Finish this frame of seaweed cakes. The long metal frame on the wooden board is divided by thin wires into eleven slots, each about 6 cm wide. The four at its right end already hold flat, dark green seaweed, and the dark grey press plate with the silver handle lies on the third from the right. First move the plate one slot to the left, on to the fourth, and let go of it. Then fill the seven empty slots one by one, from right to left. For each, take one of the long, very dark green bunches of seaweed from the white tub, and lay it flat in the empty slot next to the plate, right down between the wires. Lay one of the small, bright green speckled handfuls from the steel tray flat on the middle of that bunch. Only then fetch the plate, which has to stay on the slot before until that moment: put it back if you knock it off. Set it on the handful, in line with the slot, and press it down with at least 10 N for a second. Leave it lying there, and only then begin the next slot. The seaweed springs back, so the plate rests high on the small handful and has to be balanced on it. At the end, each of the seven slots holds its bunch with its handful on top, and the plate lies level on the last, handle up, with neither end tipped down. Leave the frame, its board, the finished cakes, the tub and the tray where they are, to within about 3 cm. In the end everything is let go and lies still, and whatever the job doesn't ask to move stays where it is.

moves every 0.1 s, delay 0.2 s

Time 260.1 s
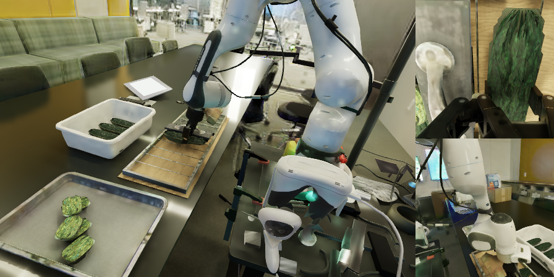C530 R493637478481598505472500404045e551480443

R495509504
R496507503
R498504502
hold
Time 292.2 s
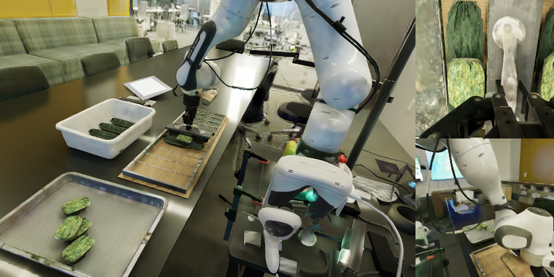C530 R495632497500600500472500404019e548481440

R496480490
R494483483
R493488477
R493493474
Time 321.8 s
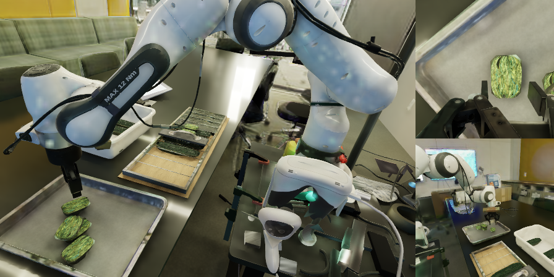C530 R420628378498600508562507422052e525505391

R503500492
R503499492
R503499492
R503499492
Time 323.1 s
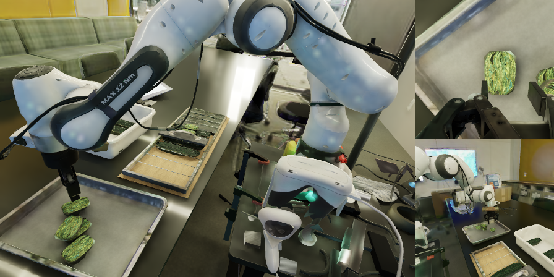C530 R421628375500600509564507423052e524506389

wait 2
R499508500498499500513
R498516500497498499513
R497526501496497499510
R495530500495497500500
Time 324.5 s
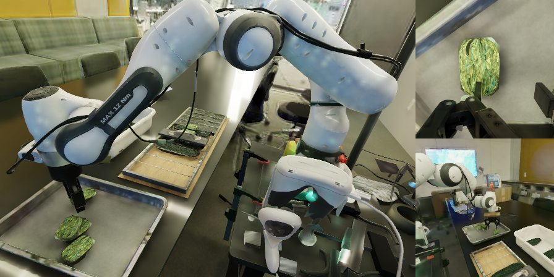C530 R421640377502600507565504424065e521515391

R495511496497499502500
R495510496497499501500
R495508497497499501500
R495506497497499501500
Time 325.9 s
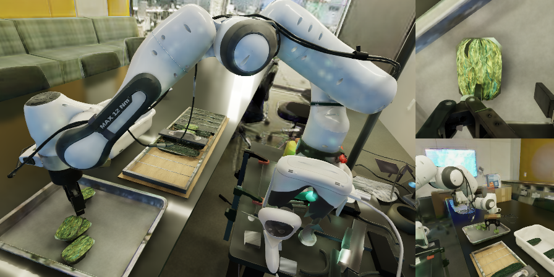C530 R420644376502600505566503425065e521518391

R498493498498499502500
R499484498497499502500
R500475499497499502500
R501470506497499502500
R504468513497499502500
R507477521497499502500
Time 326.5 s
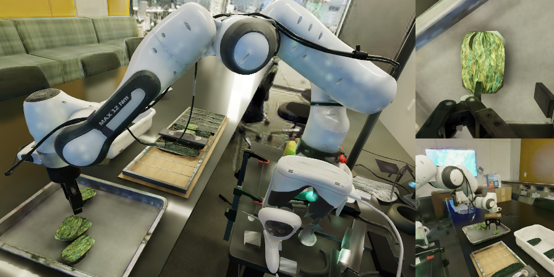C530 R419641376500600503566503425065e521517392

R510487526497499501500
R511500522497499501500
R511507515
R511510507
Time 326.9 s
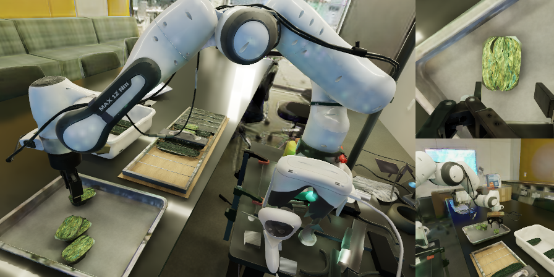C530 R417637383498600501567502425065e521513396

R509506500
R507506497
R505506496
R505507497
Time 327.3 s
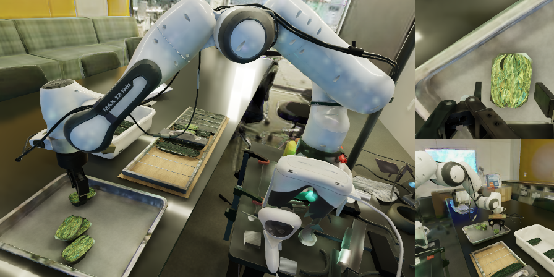C530 R418640386498600500567502426065e521514398

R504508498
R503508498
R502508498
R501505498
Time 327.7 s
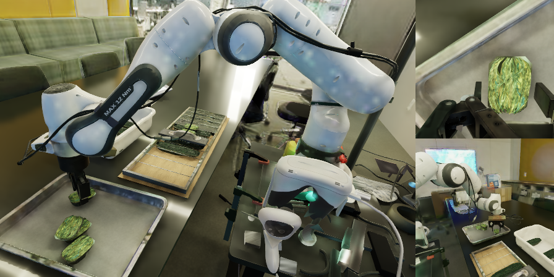C530 R419643386498600500567501426065e520515398

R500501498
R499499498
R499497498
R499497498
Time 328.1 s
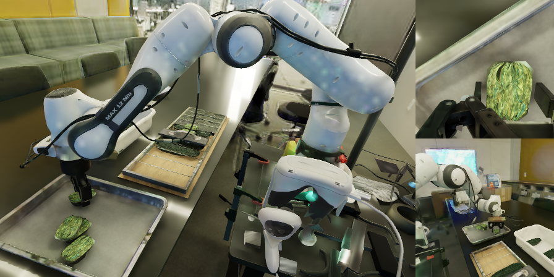C530 R420645386498600500567501426065e520516398

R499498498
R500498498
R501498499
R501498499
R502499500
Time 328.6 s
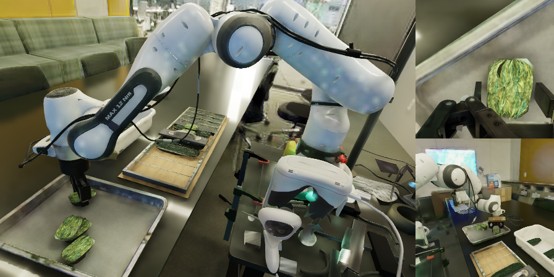C530 R419645386497600500567502426065e520516398

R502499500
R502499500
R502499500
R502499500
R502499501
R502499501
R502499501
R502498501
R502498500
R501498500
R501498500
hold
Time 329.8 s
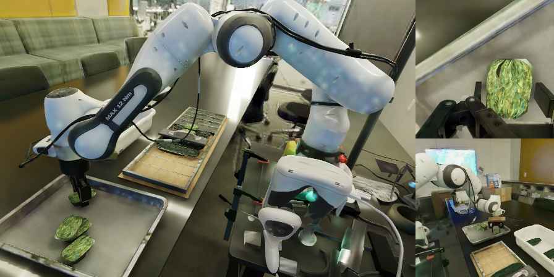C530 R419645386497600500567501426065e520516398

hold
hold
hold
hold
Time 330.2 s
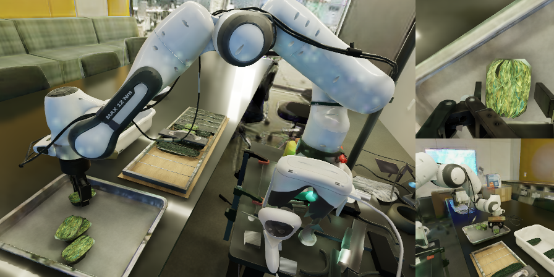C530 R419645386497600500567501426065e520515398

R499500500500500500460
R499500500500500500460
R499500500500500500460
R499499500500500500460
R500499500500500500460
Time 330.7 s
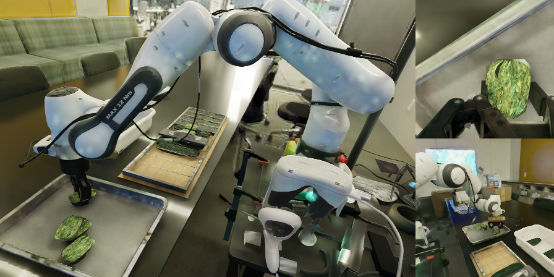C530 R419644386497600500567501426048e520515398

R500500501500500500462
R500493501500500500462
R500485501500500500462
R500471500
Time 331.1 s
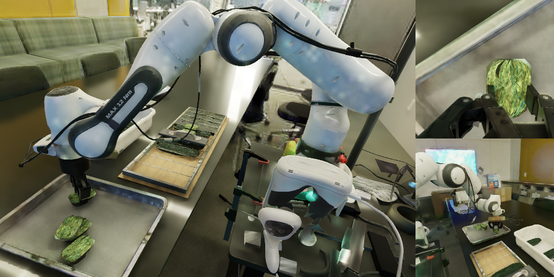C530 R419644386497600499567501426039e520515398

R501459500
R507448503500501498490
R513442507500503498490
R523453517500506498490
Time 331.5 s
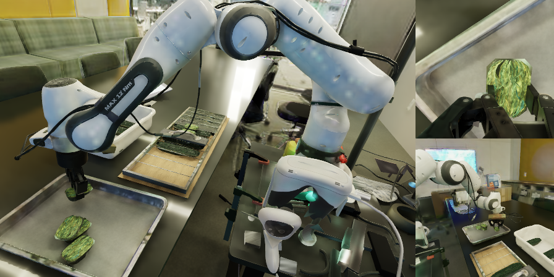C530 R417639386496600499567502426039e521512398

R531466526500510497490
R538483533500513497490
R540494537501515498490
R539499537501516499490
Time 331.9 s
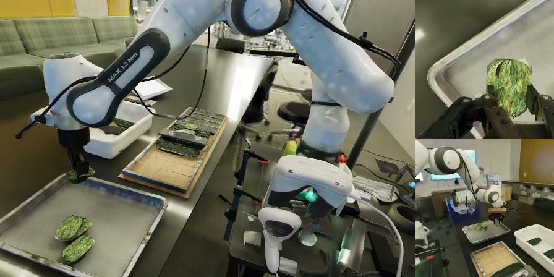C530 R420624389495600499565502424039e525500400

R537499536501517500490
R536498535501517501490
R535496535501517501490
R534495535500516501490
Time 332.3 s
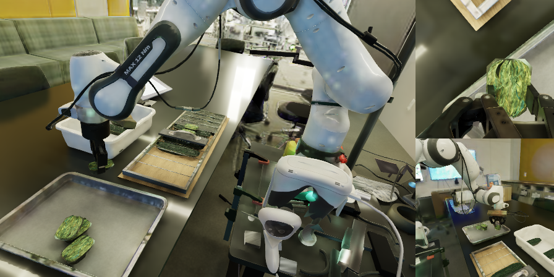C530 R431624402498600499553500415039e530491404

R533495535500516501490
R532495535500517501490
R532495535501517501490
R531496534501517501490
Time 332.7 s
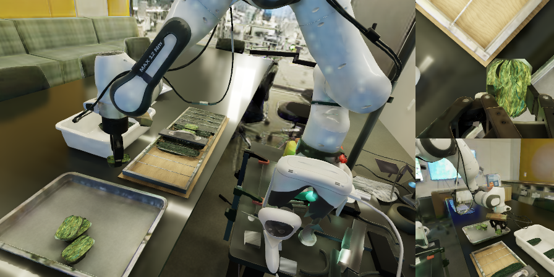C530 R441625413497600499540500409039e534486407

R530495533501516501490
R529495533500516502490
R528495534500516502490
R528495534500516502490
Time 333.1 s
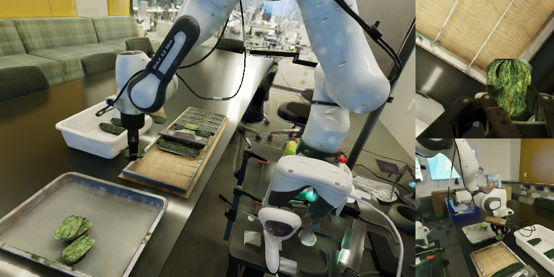C530 R451625424497600499527500404039e537481411

R528495534501517501490
R527495534501517501490
R526495534501516501490
R525495534500516502490
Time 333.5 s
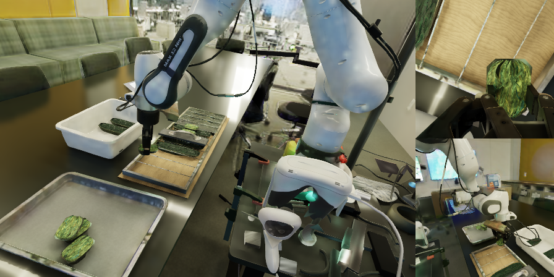C530 R461626435497600500513500401039e541478414

R525495534500516502490
R525495535500516502490
R524495535501516501490
R522495533501515501490
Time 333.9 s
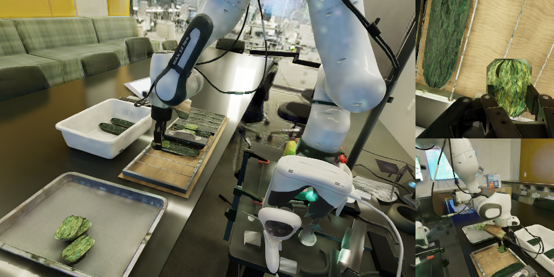C530 R471626446496600500498500400039e544475418

R518495528501514502490
R513495523500512502490
R506495515500509502490
R502495513501507501490
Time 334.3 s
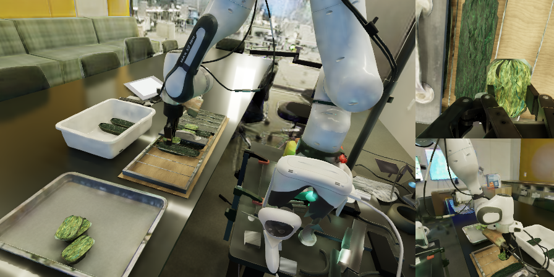C530 R479627456496600501485500401039e547474421

R500495511501506501490
R500495511501506501490
R499495511501506502490
R499495512501506502490
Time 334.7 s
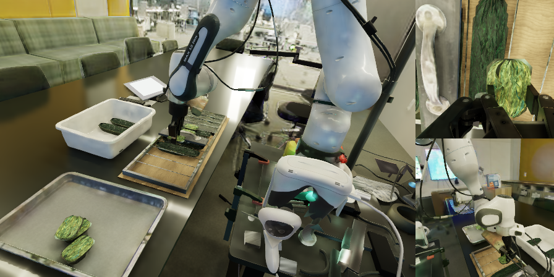C530 R483627460496600501480500402039e548473422

R499495511501506502490
R499495511500506501490
R498495510500505501490
R496494508501504501490
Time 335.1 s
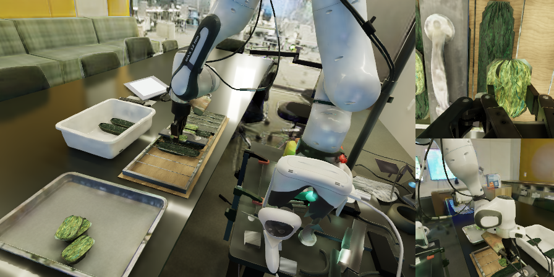C530 R485627462496600501476500403039e548473423

R494494506501503501490
R493494504501503501490
R492495503
R492495503
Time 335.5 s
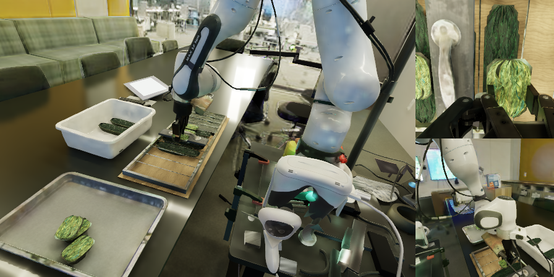C530 R486627464496600501474500403039e549473424

R492495503
R492495503
R493497502
R495499502
R497500501
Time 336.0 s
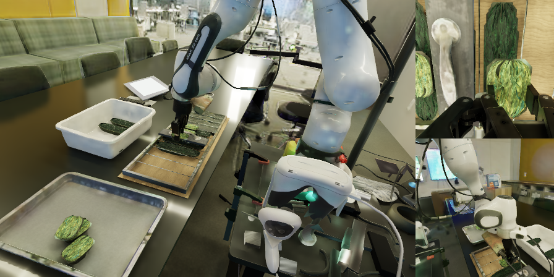C530 R486626464495600501472500404039e549472424

R498501501
R500502501
R500502500
R501503500
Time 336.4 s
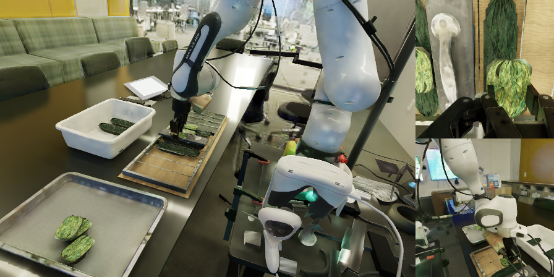C530 R484625464494600502472500404039e549472423

R501503500
R501503500
R501503500
R500502500
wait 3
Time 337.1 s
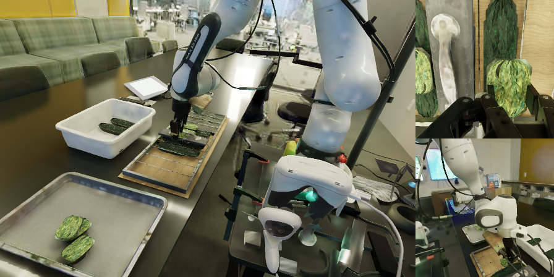C530 R485626464495600502472500404039e549473423

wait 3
R501510501
R502517501501500500490
R502522501
R499519502
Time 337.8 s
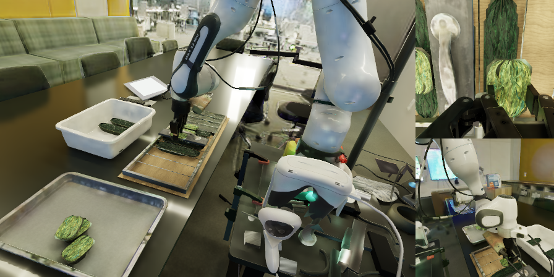C530 R484626464495600502472500404039e549473424

R497517502502500502490
R496514501502500503490
R496513500502500503490
R496512500502501503490
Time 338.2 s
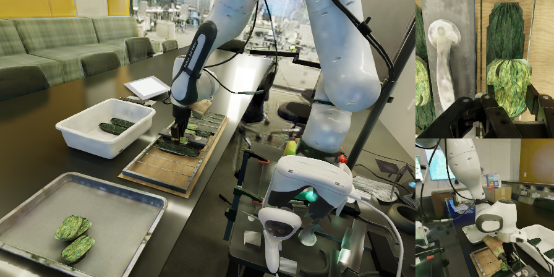C530 R486632465497600503472502404039e545476425

R496511500501501503490
R496511500501501503490
R496511500501501503490
R496508500
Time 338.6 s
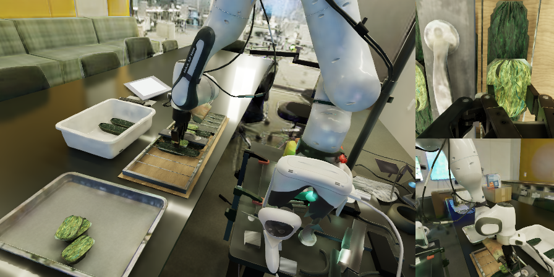C530 R486635465497600504473503404039e543478425

R497505500
R496503500
R496501500
R496500500
